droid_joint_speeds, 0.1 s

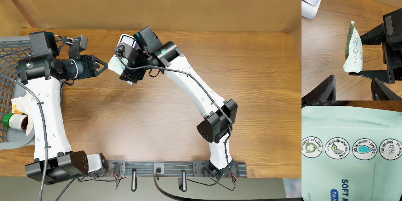R joints 38 122 124 -60 -27 -23, 367 139 246, 11 65 -75, 93 -33 -15, 68. L joints 15 87 96 -74 44 3, 340 217 330, 46 -60 -66, -12 -77 62, 39. Camera 11 48 914, 33 -1 -94, 1 -100 1

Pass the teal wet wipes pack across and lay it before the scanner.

[-0.20, 0.05, -0.47, -0.16, 0.46, 0.33, 0.36, 0.68, -0.02, 0.52, -0.71, -0.16, 0.42, 0.60]
